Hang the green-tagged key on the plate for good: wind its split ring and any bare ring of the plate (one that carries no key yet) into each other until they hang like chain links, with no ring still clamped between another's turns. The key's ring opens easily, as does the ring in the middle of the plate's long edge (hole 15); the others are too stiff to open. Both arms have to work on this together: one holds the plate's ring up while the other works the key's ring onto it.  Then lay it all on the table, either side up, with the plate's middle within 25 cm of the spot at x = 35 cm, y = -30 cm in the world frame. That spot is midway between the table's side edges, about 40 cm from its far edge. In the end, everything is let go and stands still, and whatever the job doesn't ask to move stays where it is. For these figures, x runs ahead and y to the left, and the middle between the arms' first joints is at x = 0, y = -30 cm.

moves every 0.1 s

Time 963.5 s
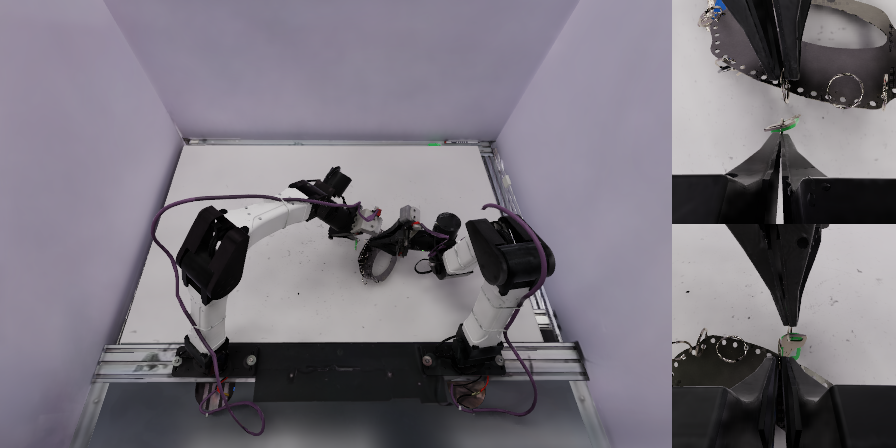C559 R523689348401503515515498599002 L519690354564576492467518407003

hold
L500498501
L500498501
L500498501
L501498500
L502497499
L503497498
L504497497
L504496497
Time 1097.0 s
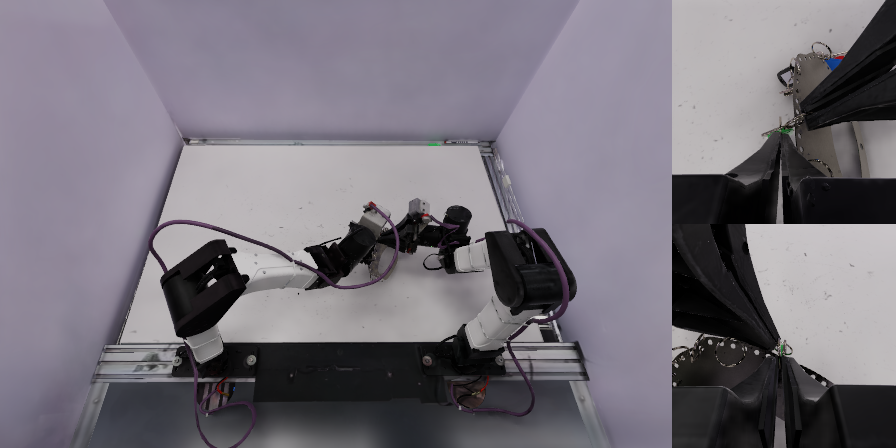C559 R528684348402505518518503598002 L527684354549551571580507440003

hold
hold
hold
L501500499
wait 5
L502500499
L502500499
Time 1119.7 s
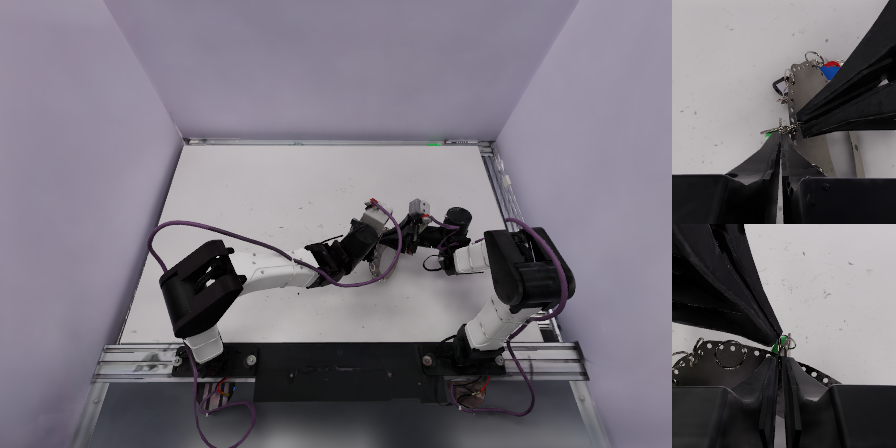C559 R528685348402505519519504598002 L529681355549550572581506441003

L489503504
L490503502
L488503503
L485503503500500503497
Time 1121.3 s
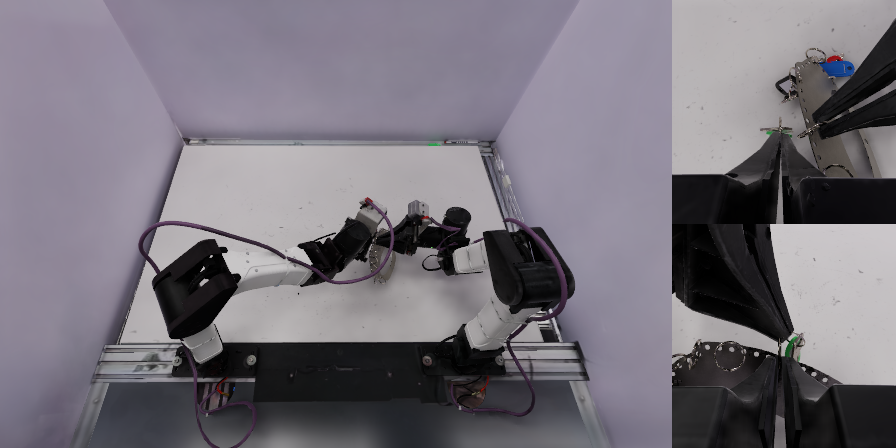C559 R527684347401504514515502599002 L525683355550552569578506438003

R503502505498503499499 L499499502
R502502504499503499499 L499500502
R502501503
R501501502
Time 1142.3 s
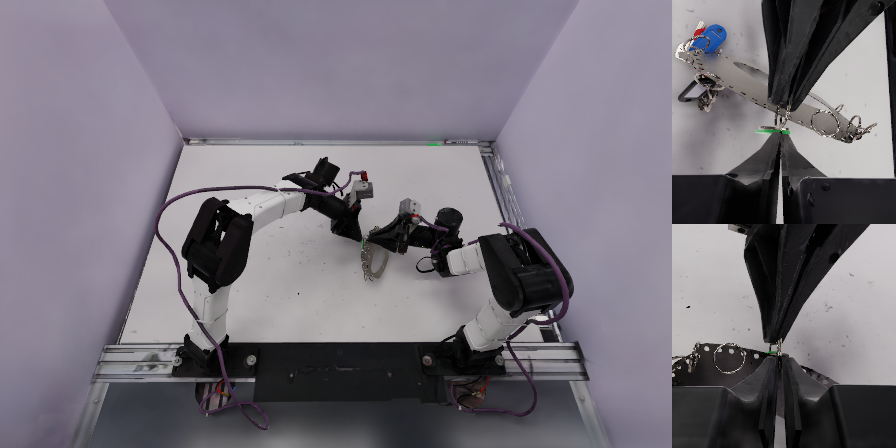C559 R522683348402505521521502598002 L522683353581552473494462408003

R500501496 L499499506
R500501497 L499499507
R500501497 L499499507
R500501497 L499499507
R500501497 L499499506
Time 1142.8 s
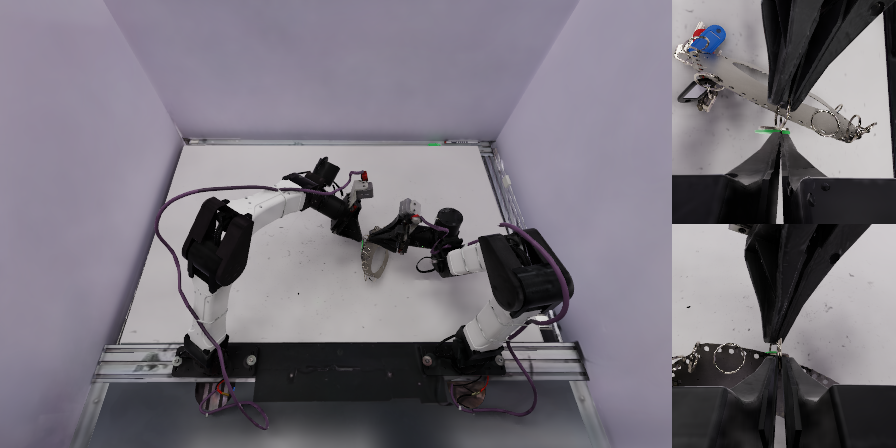C559 R522683348402505521521501598002 L522683353581551473493461408003

R500501497 L499499506
R500501497 L499499506
R500501497 L499499506
R500501497 L499499506
R500501497 L499499506
R500501497 L499499506
R500501496 L499499507
R500501495 L499499508
R500501495 L499499508
R500502495 L499500508
R499502496 L499500509503499500497
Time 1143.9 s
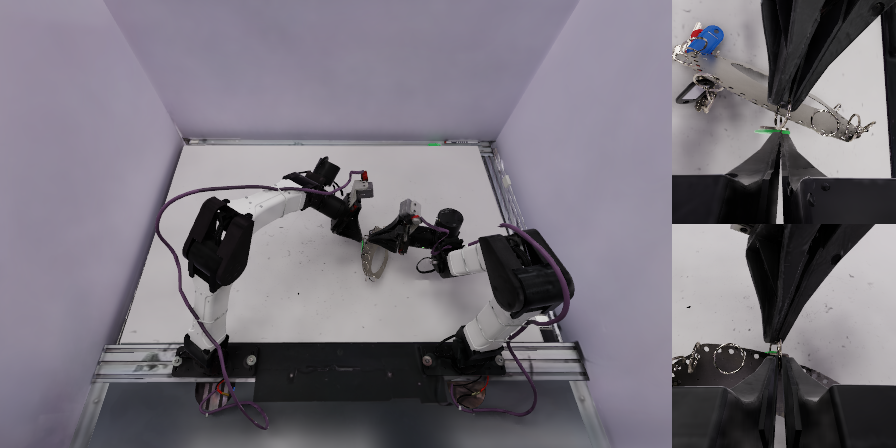C559 R523683348402505521521501598002 L523682352581551472493461408003

R499502496 L499500509504499500497
R499502496 L499500509504499500497
R499502496 L499500509504498500497
R499502496 L499500509504498500497
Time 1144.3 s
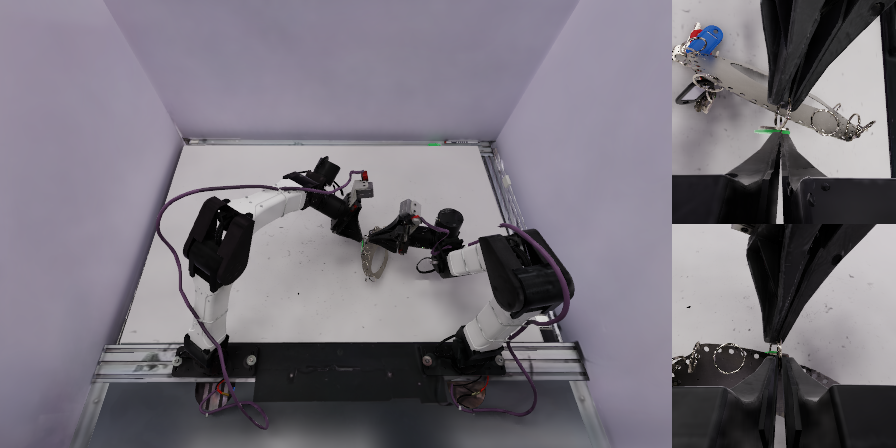C559 R523683348402505521521501598002 L523682352581551471493460408003

R499502496 L499500509504498500497
R499502496 L499500509504498500497
R499502496 L499500509504498500497
R499502496 L499500509504498500497
R499502496 L499500509504498500497
R499502496 L499500509504498500497
R499502496 L499500510504498500497
R499502494 L499500511504498500497
R499502494 L499500511504498500497
R499502495 L499500511504498500497
R499502495497498500499 L499500512504498500497
R499502495497498500499 L499500512504498500497
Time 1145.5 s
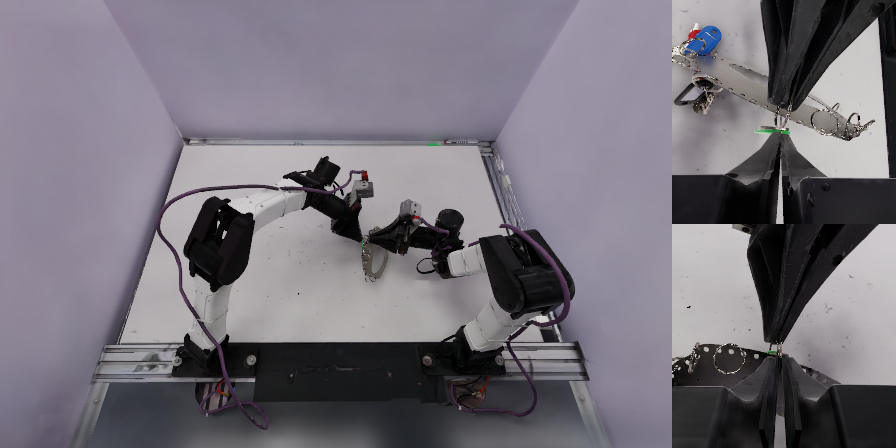C559 R523683348402505521521500598002 L523682352581551471492459409003

R499502495497498500499 L499500512505498500497
R499502495497498500499 L499501512505498500497
R499502495497498500499 L499500512505498500497
R499502495497498500499 L499500512505498500497
R499502495497498500499 L499500512505498500497
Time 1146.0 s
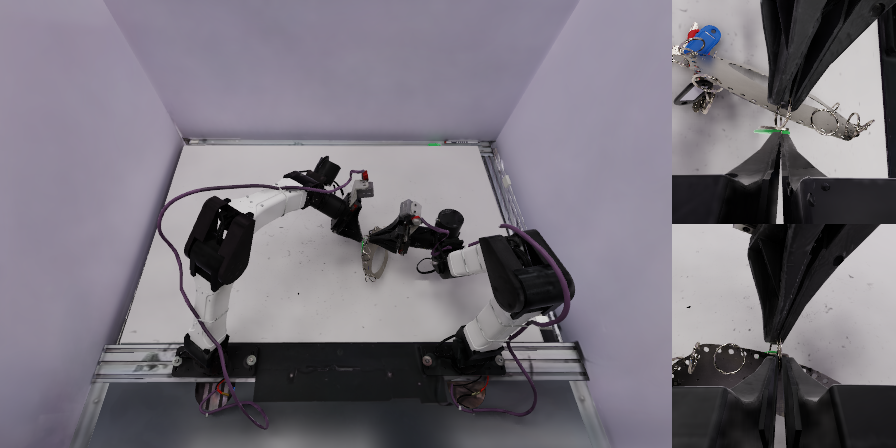C559 R523683348402505521521500598002 L523682352581551470492459409003

R499502495497498500499 L499500512505498500497
R499502495497498500499 L499500512505498500497
R499502495497498500499 L499500512505498500497
R499502495497498500499 L499501512505497500497
R499503495497498500499 L499500512505497500497
R499503495497498500499 L499499512505497500497
R499503495497498500499 L499499512505497500497
R499503495497498500499 L499499512505497500497
R499503495497498500499 L499499512505497500497
R499503495497498500499 L499499512505497500497
R499503495497498500499 L499499512505497500497
R499503495497498500499 L499499512505497500497
R499503495498498500499 L499499512505497500497
R499503495497498500499 L499499512505497500497
R499503495497498500499 L499499512505497500497
R499503495497498500499 L499499512505497500497
R499503495497498500499 L499499512505497500497
R499503495497498500499 L499499512505497500497
R499503495497498500499 L499499512505497500497
R499504495497498500499 L499498512505497500497
R499504495497498500499 L499497512505497500497
R499504495497498500499 L499498512505497500497
R499504495497498500499 L499498512505497500497
R499504495497498500499 L499498512505497500497
R499504495497498500499 L499498512505497500497
R499504495497498500499 L499498512505497500497
R499504495497498500499 L499498512505497500497
R499504495497498500499 L499497512505497500497
R499504495497498500499 L499498512505497500497
R499504495497498500499 L499498512505497500497
R499504495497498500499 L499498512505497500497
R499504495497498500499 L499498512505497500497
R499504495497498500499 L499498512505497500497
R499504495497498500499 L499498511505497500497
R499505495497498500499 L499497512505497500497
R499505495497498500499 L499496512505497500497
R499505495497498500499 L499496512505497500497
R499505495497498500499 L499496512505497500497
R499505495497498500499 L499496511505498500497
R499506495497498500499 L499497511505498500497
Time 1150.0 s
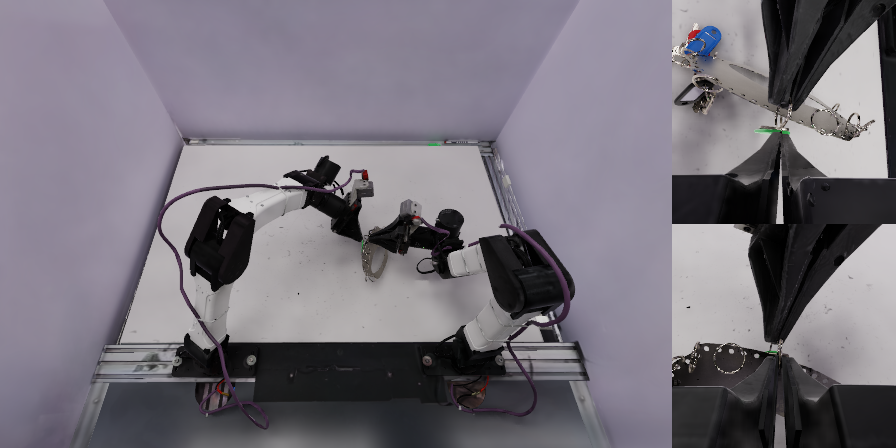C559 R523683348402504521521500598002 L523682353581551470492459409003

R499506495497498500499 L499497511505497500497
R499507495496498500499 L499498511505497500497
R499507495496498500499 L499498511505497500497
R499507495496498500499 L499498511505498500497
R499507495496498500499 L499498511505498500497
R499507495496498500499 L499498511505497500497
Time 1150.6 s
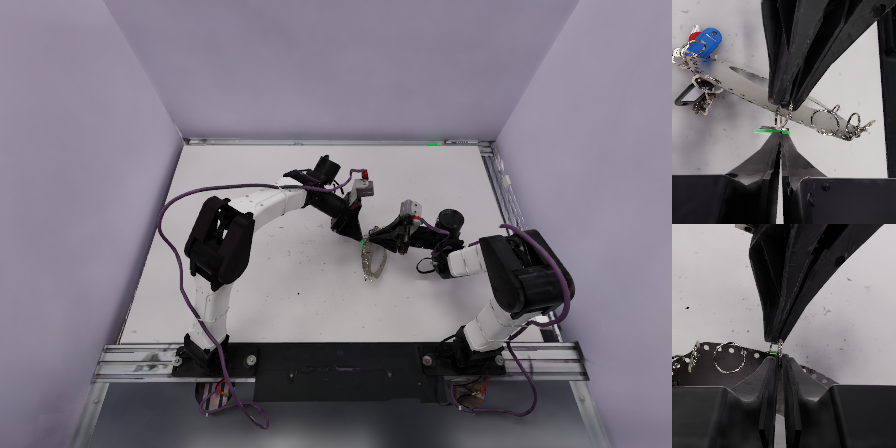C559 R523682348402504521521499598002 L523682353581551470492459409003

R499507495496498500499 L499498511505497500497
R499507495496498499499 L499499511505498500497
R499507495496498499499 L499499511505498500497
R499507495496498499499 L499498510505498500497
R499508495495498500499 L499498511505497500497
R500508494495498500499 L498498511505497500497
R500507494495498500499 L498499511505497500497
R500507494495498499499 L498499511505497500497
R500507495495498499499 L498499511505497500497
R500508494495498500499 L498499511505497500497
R500507495496498500499 L498499511505497500497
R500507495495498500499 L498499511505497500497
R500507495495498499499 L498498511505497500497
R500507494495498499499 L498499511505497500497
R500508494495498500499 L498499511505497500497
R500507495495498500499 L498499511505497500497
R500507495495498499499 L498499511505497500497
R500507495495498499499 L498499511505497500497
R500508495495498499499 L498499511505497500497
R500507495496498500499 L498499511505497500497
R500507495496498500499 L497499511505497500497
R501507494495498500499 L496499511505497500497
R501507494495498499499 L496499511505497500497
R501507494495498499499 L497499511505497500497
R501508494495498499499 L497499511505497500497
R501507495495498500499 L497499511505497500497
R501507495496498500499 L496499511505497500497
R501507494495498500499 L496499511505497500497
R501507494495498500499 L497499511505497500497
R501507494495498500499 L497499511505497500497
R501507494495498499499 L497499511505497500497
R501507494495498499499 L497499511505497500497
R501508494495498500499 L497499511505497500497
R501507495495498500499 L497499511505497500497
R501507494495498500499 L497499511505497500497
R501507494495498500499 L496499511505497500497
R502507494495498499499 L495499511505497500497
R502508494495498499499 L495499511505497500497
R502508494495498500499 L495499511505497500497
R501507494495498500499 L495499511505498500497
R501507494495498500499 L496499510505498500497
R502508494495498500499 L495499511505497500497
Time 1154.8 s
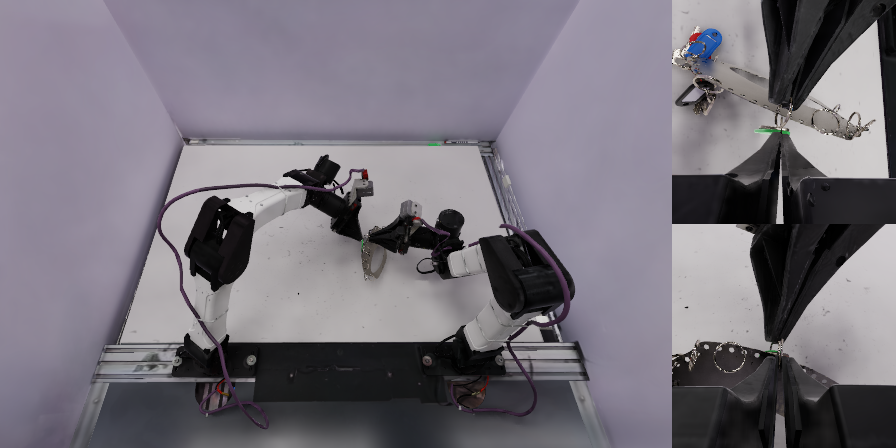C559 R523682348402504521521498598002 L522682353581551470492460409003

R502508494494498500499 L496499511505497500497
R501508494494498500499 L496499511505497500497
R501508494494498500499 L496499511505497500497
R502508494494498499499 L495499511505497500497
R501508494494498499499 L495499511505497500497
R501508494494498500499 L496499511505497500497
R501507495495498500499 L495499511505497500497
R501507495495498500499 L496499511505497500497
R501508494494498499499 L496498511505497500497
R501508494494498500499 L496497511505497500497
R501508494494498500499 L496497511505497500497
R501508494494498500499 L496497511505497500497
R501508494494498500499 L496497511505497500497
R501508494494498500499 L496497511505497500497
R501508494494498500499 L496497511505497500497
R501508494494498500499 L496497511505497500497
R501508494494498499499 L496497511505497500497
R501508494494498500499 L496497511505497500497
R501508494494498500499 L496497511505497500497
R501508494494498500499 L496497511505497500497
R501508494494498500499 L496497511505497500497
R501508494494498500499 L496497511505497500497
R501508494494498500499 L496497511505497500497
R501508493494498499499 L496496512505497500497
R501509493494498500499 L496495512505497500497
R501509493494498500499 L496495512505497500497
R501509493494498500499 L496495512505497500497
R501508493494498499499 L496495512505497500497
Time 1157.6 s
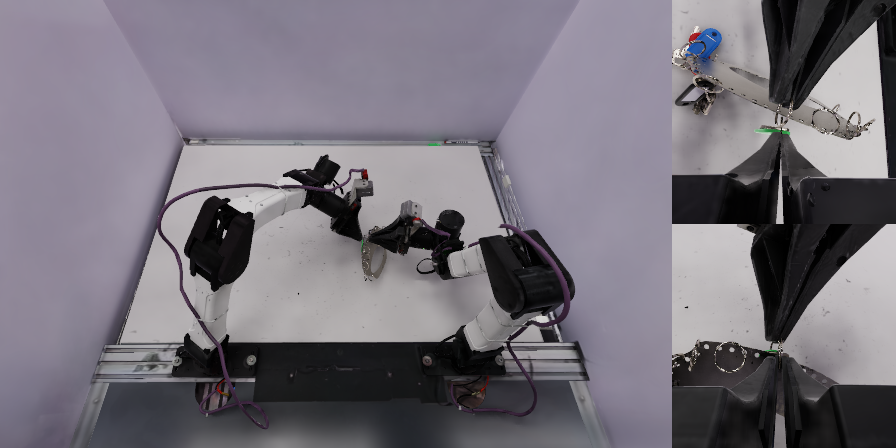C559 R523682348402504521521497598002 L522682353581551470492459409003

R501509493494498499499 L496495512505497500497
R501509493494498499499 L496495512505497500497
R501508494494498500499 L497495512505497500497
R501508494494498500499 L497495512505497500497
R501508493494498500499 L497495512505497500497
R501508493494498500499 L497495512505497500497
R501508494494498500499 L497495512505497500497
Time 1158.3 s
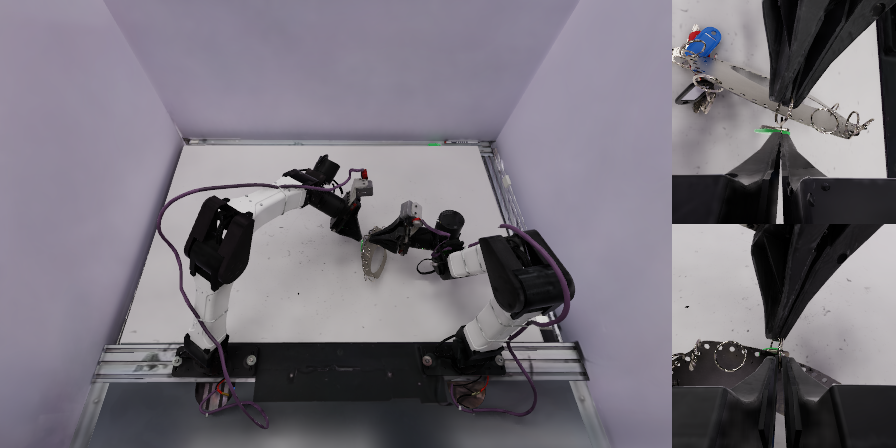C559 R523683348402504521521497598002 L522682353581551470492459409003

R501508494494498500499 L497495513505497500497
R501508494494498500499 L498495513506497500497
R501508494494498500499 L498495513506497500497
R501508494494498499499 L498496512506497500497
R501508494494498499499 L498496512506497500497
R500508494494498500499 L499495513506498500497
R500508493495498500499 L500494513506498500497
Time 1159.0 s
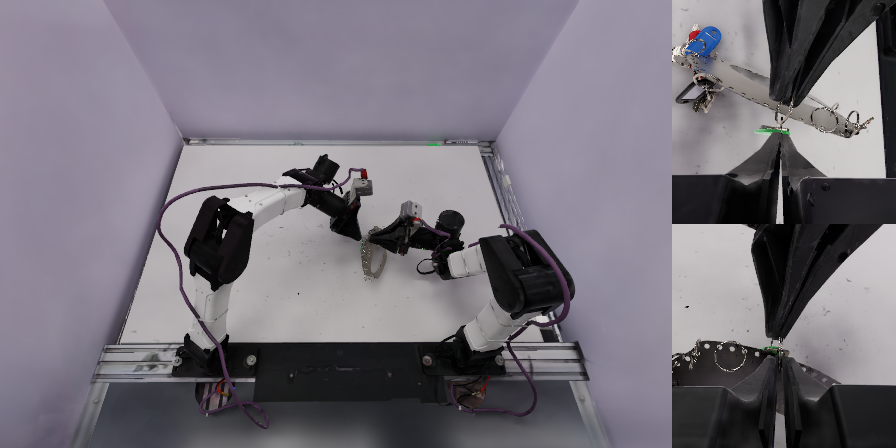C559 R523682348402504521521497598002 L522681353581551470492459409003

R500508493494498500499 L500494513506497500497
R500509493493498499499 L500495512506497500497
R500510493493498499499 L500496512506497500497
R500510493493498499499 L500496512506497500497
R500509493493498499499 L500496512506497500497
R500509493493498499499 L500496512506497500497
R500509493494498499499 L500496512506497500497
R500509493493498499499 L500496512506497500497
R500509493494498499499 L500496512506497499497
R500509493494498499499 L500496512506497499497
R500509493493498499499 L500496512506497500497
R500509493493498499499 L500496512506497500497
R500509493494498499499 L500496512506497499497
R499509493494498499499 L501495512506497499497
R499510492494498499499 L502494513506497500497
R499510493494498499499 L502494513506497500497
R499509492494498499499 L502494513506497499497
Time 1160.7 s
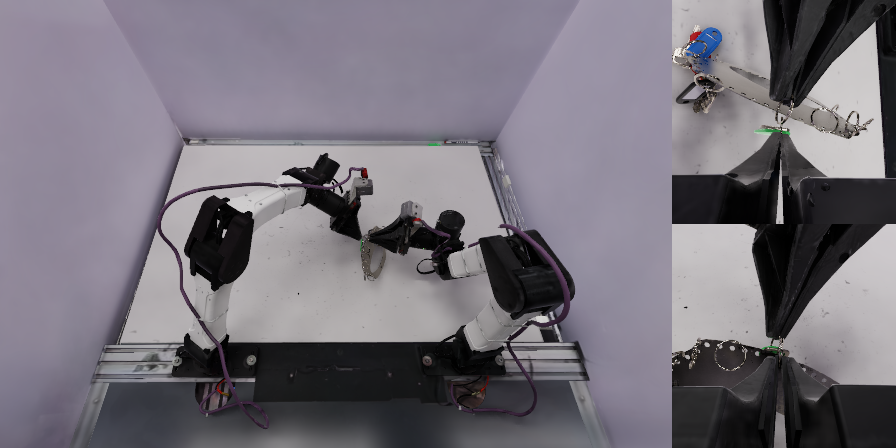C559 R523682348402503521521496598002 L522681353580551470492459409003

R499510492493498499499 L502494513506497499497
R499510492493498499499 L502495513506497499497
R499510492493498499499 L502495513506497499497
R499510492493498499499 L502495513506497499497
R499509492494498499499 L502495513506497499497
R499510492493498499499 L502495513506497499497
R499510493493498499499 L502495513506497499497
R499510492493498499499 L502495513506497499497
R499510492494498499499 L502494513506497499497
R499510492493498499499 L502494513506497499497
R499510493493498499499 L502495513506497499497
R498510492493498499499 L502494513506497499497
R498510492493498499499 L503493513506497499497
R498510492493498499499 L503493513506497499497
R498510492493498499499 L503493513506497499497
R498510492493498499499 L503493513506497499497
R498510492494498499499 L503493513506497499497
R498510492493498499499 L503493513506497499497
R498510492493498499499 L503493513506497499497
R498510492493498499499 L503493513506497499497
R498510492493498499499 L503493513506497499497
R498510492493498499499 L503493513506497499497
R498510492493498499499 L503493513506497499497
R498510492493498499499 L503493513506497499497
R498510492493498499499 L503493513506497499497
R498510492493498499499 L503493513506497499497
R497510491493498499499 L504493513506497499497
R497511491493498499499 L505492513506497499497
R497511491493498499499 L505492514506497499497
R497511491493498499499 L505492514506497499497
R497511490493498499499 L505492513506498499497
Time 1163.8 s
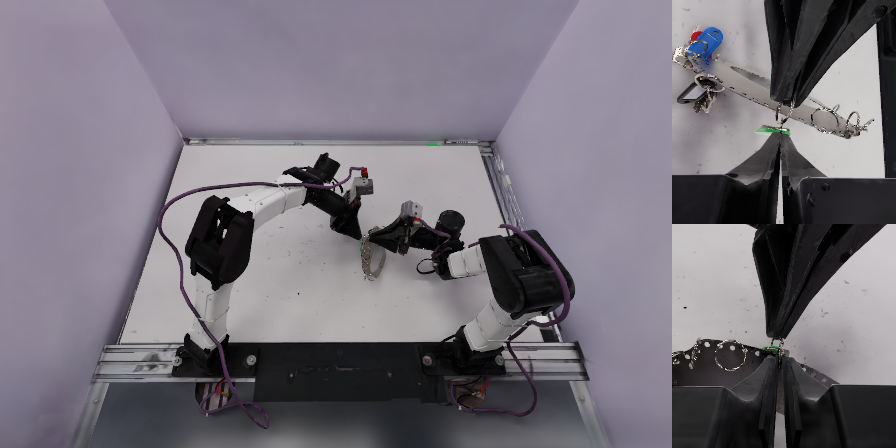C559 R523682348402503521521496598002 L522681353580552470493458409003

R497511490493498499499 L505492513506498499497
R497511490493498499499 L505492513506498499497
R497512490492498499499 L505492513507498498497
R497512490492497499499 L504492512507498498497
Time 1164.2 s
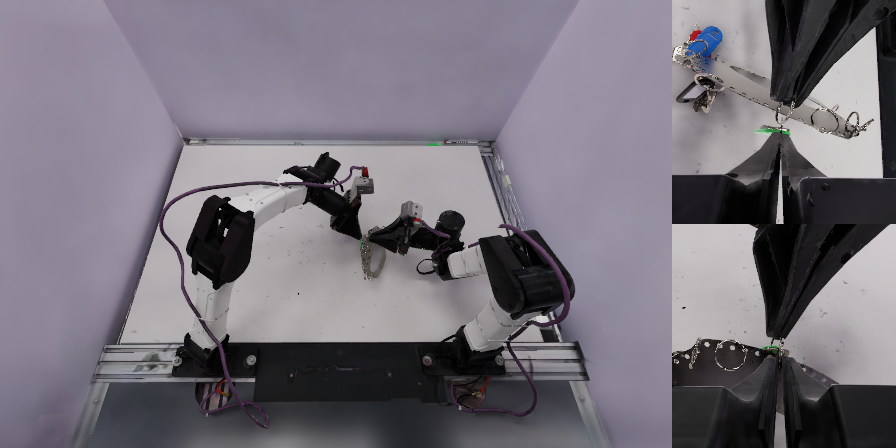C559 R523682348402503522522496598002 L522681353580552470493458410003

R497511490492497499499 L505492512507498498497
R497511490492497499499 L505492512507498498497
R497511490492497499499 L505492512507498498497
R497511490492497499499 L504492512507498498497
R497511490493497499499 L504492512507498498497
R497511490493497499499 L505492512507498498497
R496511490493497499499 L505492512507498498497
R496511490492497499499 L506492512507498498497
R496511490492497499499 L506492512507498498497
R496511490492497499499 L506492512507498498497
R496511490492497499499 L506492512507498498497
R496511490493497499499 L506492512507498498497
R496511490492497499499 L506492512507498498497
R496511490492497499499 L506492512507498498497
R496511490492497499499 L506492512507498498497
R496511490493497499499 L506492512507498498497
R496511490493497499499 L506492512507498498497
R496511490492497499499 L506492512507498498497
R496512490492497499499 L506492512507498498497
R496511490492497499499 L506492512507498498497
R496511490492497499499 L506492512507498498497
R495512490492497499499 L507492512507498498497
R495511490492497499499 L507492512507498498497
R495511490492497499499 L507492512507498498497
R495511490492497499499 L507492512507498498497
R495511490492497499499 L507492511507498498497
R495511490492497499499 L507492511507498498497
R495511490492497499499 L507492511507498498497
R495511490492497499499 L507492512507498498497
R495511490492497499499 L507492511507498498497
R495511490492497499499 L507492511507498498497
R495511490492497499499 L507492511507498498497
R495511490492497499499 L507492511507498498497
R495511490492497499499 L507492511507498498497
R495511490492497499499 L507492511507498498497
R496511490492497499499 L507492511507498498497
R495511490492497499499 L508492511507498498497
R495511490492497499499 L509492511507498498497
R495511490492497499499 L509492511507498498497
R495511490492497499499 L509492511507498498497
R495511490492497499499 L509492511507498498497
R495511490492497499499 L509492511507498498497
R495511490492497499499 L509492511507498497497
R495511490492497499499 L509492511507498497497
R495511490492497499499 L509492511507498497497
R495511490492497499499 L509492511507498497497
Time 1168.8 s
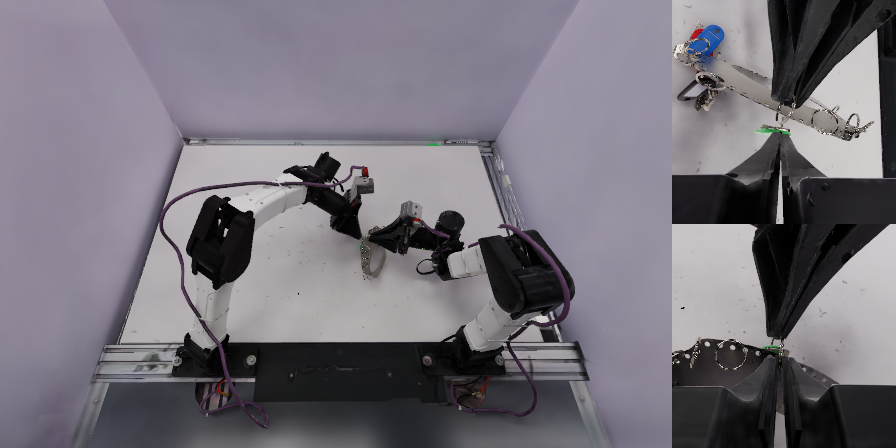C559 R522682348403503522522496597002 L522681354580553470494457410003

R495511490492497499499 L509492511507499497497
R495511490492497499499 L509492511507499497497
R495511490492497499499 L509492511508499497497
R495511490492497499499 L509492511508499497497
R495511490492497499499 L509492511508499497497
R495511490492497499499 L509492510507499497497
R494511490492497499499 L510492510507499497497
R494511490492497499499 L510492510508499497497
R494511490492497499499 L510492510507499497497
R494511490492497499499 L510492510507499497497
R494511490493497499499 L510491510507499497497
R494511490493497500499 L510492510507499497497
R494511490493497500499 L510491510507499497497
R495511490493496500499 L510491510507499497497
R495511490492496499499 L510492510507499497497
